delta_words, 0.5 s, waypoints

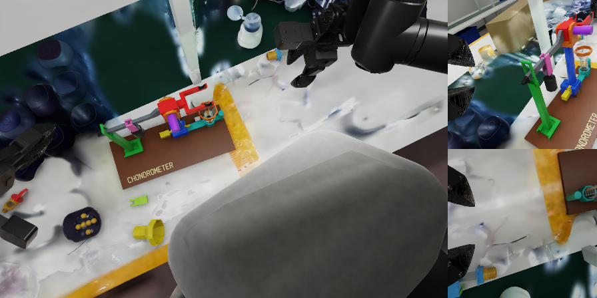R 184 744 363, -23 97 3, -15 -7 99, 53. L -368 603 158, 33 60 73, -51 76 -40, 26. Camera 873, 0 98 20, 100 0 0

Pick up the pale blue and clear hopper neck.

R right 25 down 13 away 68 tipnear 1 ccw 4 tipright 10 open 1 L right 0 tipaway 0 open 1
